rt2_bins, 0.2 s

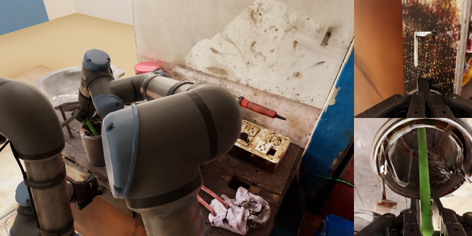R 643 249 172, 26 36 -90, -86 51 -4, 23. L 497 209 -71, 56 -35 -75, 64 -39 66, 0. Camera -113 -105 759, 80 2 -61, 2 -100 0

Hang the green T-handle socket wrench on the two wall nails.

0 128 128 127 128 128 128 188 129 127 128 128 128 128 255
